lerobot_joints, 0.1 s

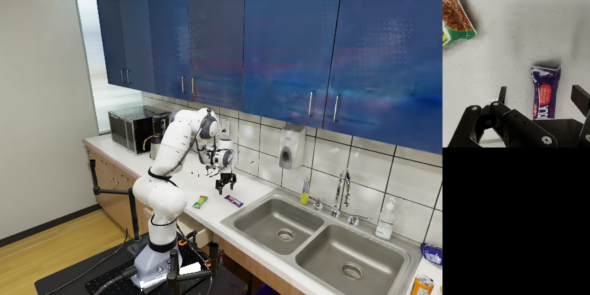R joints 9 29 10 -116 -9 146 117, 573 198 245, 2 0 -100, 100 -8 2, 85. Camera -471 -833 1081, 65 67 -35, 72 -70 0
{"j1.pos": 8.8, "j2.pos": 29.2, "j3.pos": 10.3, "j4.pos": -115.9, "j5.pos": -9.0, "j6.pos": 145.6, "j7.pos": 117.1, "grip.pos": 98}

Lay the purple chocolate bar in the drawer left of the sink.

{"j1.pos": 6.9, "j2.pos": 31.2, "j3.pos": 10.0, "j4.pos": -112.2, "j5.pos": -8.6, "j6.pos": 142.6, "j7.pos": 114.2, "grip.pos": 98}
